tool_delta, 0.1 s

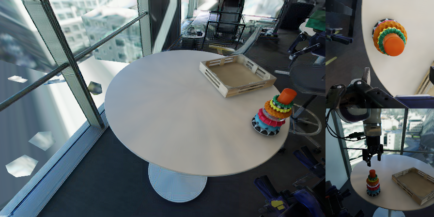R 449 279 424, 0 100 0, -67 0 75, 88. Camera 537, 0 72 69, 100 0 0

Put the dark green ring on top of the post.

R502500501500500500501
